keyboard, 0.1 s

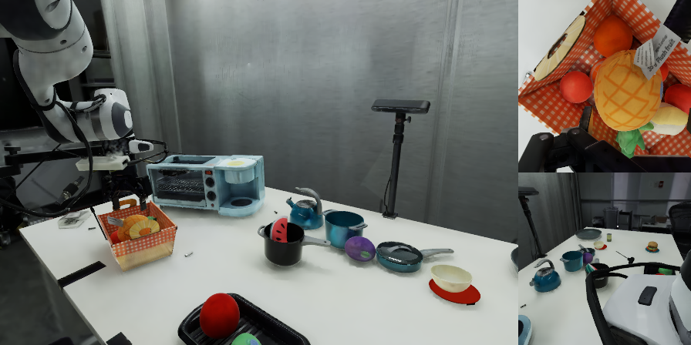R -403 321 795, 0 100 -3, -98 1 20, 88. Camera 468, -1 27 96, 100 5 0

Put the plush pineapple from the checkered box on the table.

> f14
